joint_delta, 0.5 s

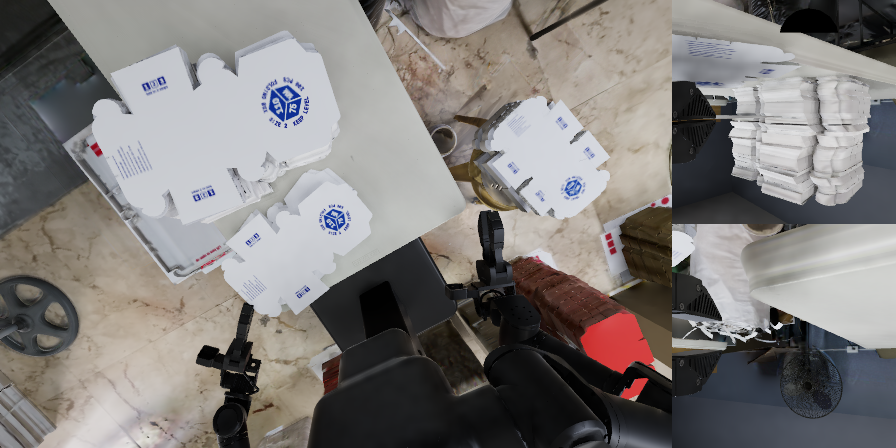R joints 78 -34 10 -118 39 31 -65, 99 -416 39, 92 -37 -11, 10 -5 99, 28. L joints 66 37 19 -114 100 29 -49, 206 242 74, 71 -71 0, 0 0 100, 2. Camera 435 -162 781, -21 12 -97, -51 -86 0

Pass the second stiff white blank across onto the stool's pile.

R524482500473538509484501 L500500500500500500500498
